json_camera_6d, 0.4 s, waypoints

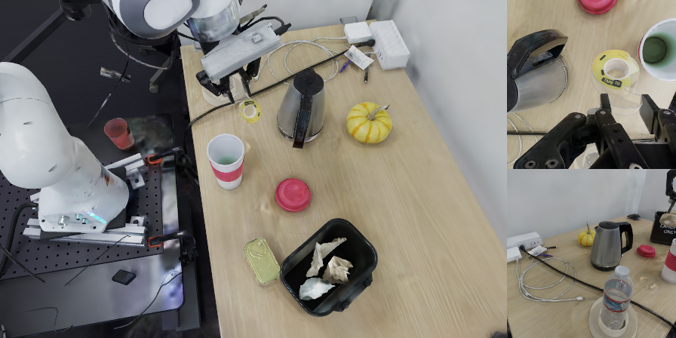R -32 -164 707, 20 50 84, -87 48 -8, 36. Camera 822, 0 -46 -89
{"arm": {"position": [-0.032, -0.164, 0.707], "rotation": [0.443, 0.723, -0.530, -0.874, 0.480, -0.076], "gripper": 0.036}}

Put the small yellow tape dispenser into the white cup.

{"arm": {"position": [-0.071, -0.096, 0.688], "rotation": [0.236, 0.955, -0.180, -0.969, 0.217, -0.121], "gripper": 0.000}}
